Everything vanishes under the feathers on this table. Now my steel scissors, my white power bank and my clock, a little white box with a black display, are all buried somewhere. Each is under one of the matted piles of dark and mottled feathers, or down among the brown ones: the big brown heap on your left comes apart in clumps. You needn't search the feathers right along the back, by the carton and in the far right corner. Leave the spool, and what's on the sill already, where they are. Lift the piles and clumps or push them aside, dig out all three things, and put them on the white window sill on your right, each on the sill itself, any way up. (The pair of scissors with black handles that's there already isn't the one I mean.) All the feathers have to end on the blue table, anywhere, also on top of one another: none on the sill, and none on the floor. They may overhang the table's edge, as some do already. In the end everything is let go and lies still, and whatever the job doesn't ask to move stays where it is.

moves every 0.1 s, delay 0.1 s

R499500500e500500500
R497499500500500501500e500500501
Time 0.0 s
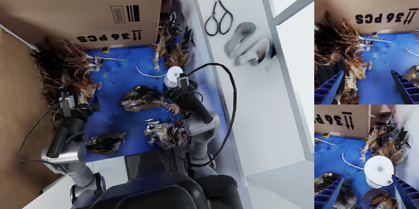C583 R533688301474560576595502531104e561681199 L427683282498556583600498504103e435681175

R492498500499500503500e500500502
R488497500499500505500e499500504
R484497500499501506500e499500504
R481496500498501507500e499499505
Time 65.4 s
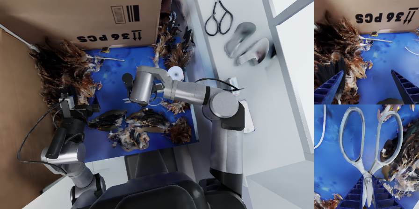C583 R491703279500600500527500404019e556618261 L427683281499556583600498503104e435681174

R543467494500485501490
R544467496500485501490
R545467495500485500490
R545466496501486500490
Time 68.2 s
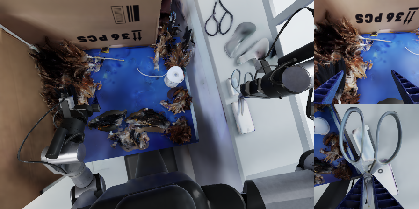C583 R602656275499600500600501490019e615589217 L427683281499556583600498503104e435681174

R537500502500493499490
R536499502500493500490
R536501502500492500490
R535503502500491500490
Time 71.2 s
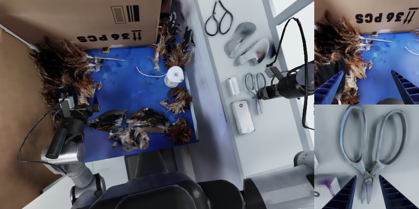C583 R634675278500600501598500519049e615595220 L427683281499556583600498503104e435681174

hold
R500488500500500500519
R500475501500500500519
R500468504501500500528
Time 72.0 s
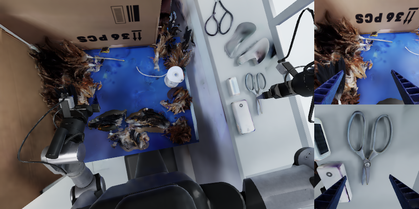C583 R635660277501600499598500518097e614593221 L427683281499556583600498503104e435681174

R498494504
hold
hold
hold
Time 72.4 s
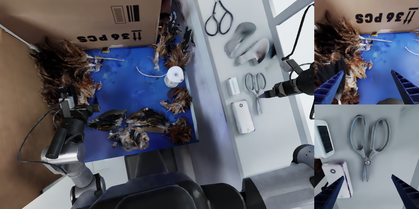C583 R634657278500600499598500519103e614593222 L427683281499556583600498503104e435681174

hold
hold
hold
hold
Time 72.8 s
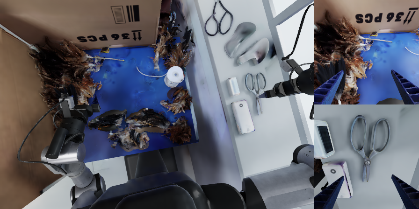C583 R634657278500600500598500519103e614593222 L427683281499556583600498503104e435681174

hold
hold
hold
hold
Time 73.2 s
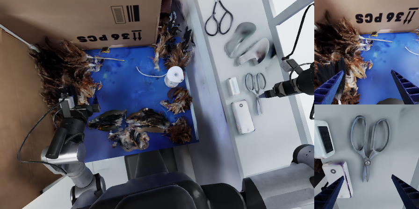C583 R634657278500600500598500519103e614593222 L427683281499556583600498503104e435681174

hold
hold
hold
hold
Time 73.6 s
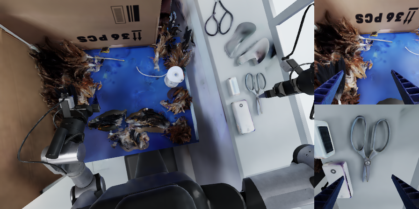C583 R634657278500600500598500519103e614593222 L427683281499556583600498503104e435681174

done
